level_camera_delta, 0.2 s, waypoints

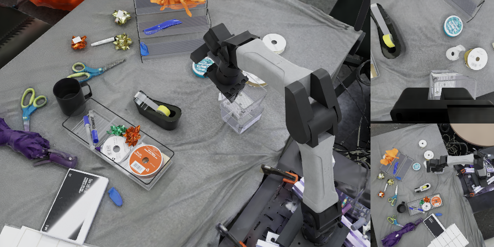R 131 1002 711, -8 97 25, 76 -10 65, 1. Camera 1151, 0 85 53, 100 0 0

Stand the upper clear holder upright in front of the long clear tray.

R504467493501500500499
